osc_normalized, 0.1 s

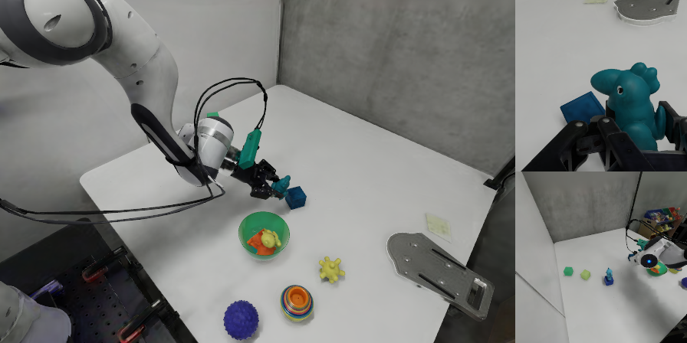R 666 -66 131, 51 -69 -52, -83 -55 -9, 46. Camera 195 -399 750, 53 49 -69, 69 -72 2

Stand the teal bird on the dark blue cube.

[0.031, -0.010, -0.018, -0.046, -0.012, 0.003, 0.87]
